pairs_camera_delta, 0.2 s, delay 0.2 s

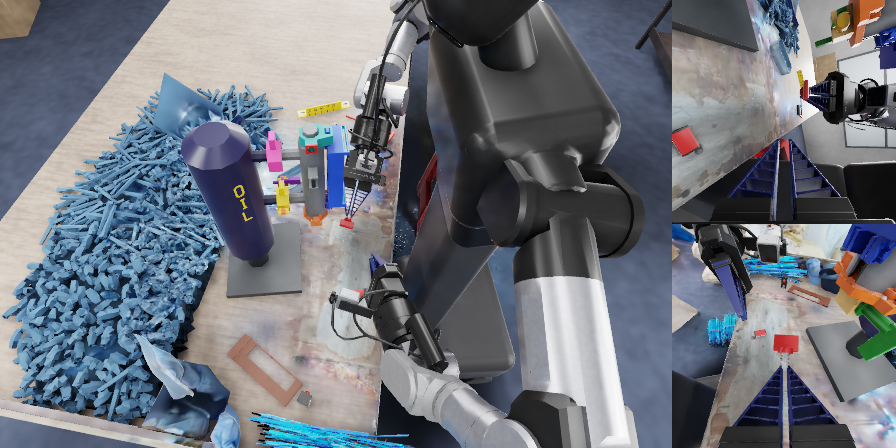R 33 -24 909, -24 97 1, -97 -23 -3, 7. L 83 79 858, -24 -61 76, 19 -80 -58, 15. Camera 887, 0 -53 -85

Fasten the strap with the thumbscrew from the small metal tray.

R: position x=+20 y=+32 z=-5 rotation rx=+0.0 ry=-7.8 rz=-5.0 grip=-7 | L: position x=+0 y=+0 z=+0 grip=+1
